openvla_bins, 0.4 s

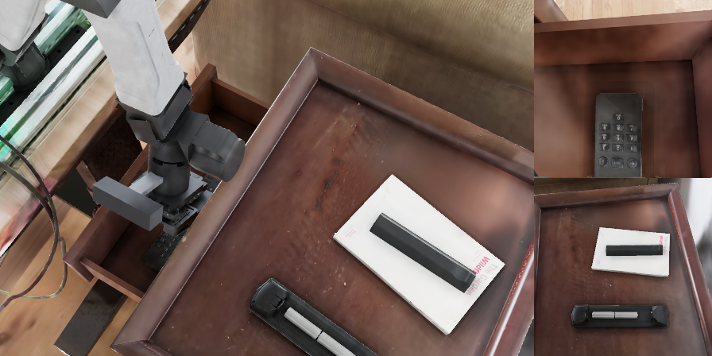R -128 59 927, -16 79 59, -86 -41 32, 55. Camera 1025, 0 -40 -92

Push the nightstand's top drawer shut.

115 107 93 139 127 127 164
